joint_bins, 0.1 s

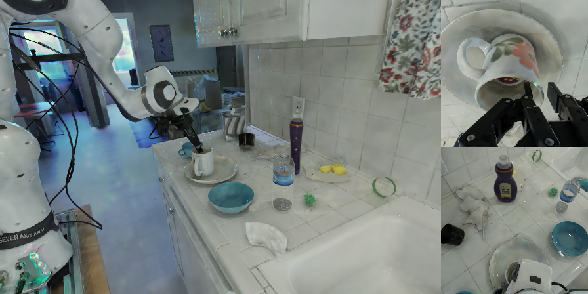R joints 26 11 -11 -136 -30 164 56, 558 156 99, 36 -8 -93, 20 98 -1, 27. Camera 165 -685 482, 47 80 -38, 85 -53 -7

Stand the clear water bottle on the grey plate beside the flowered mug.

128 128 128 128 128 128 128 83
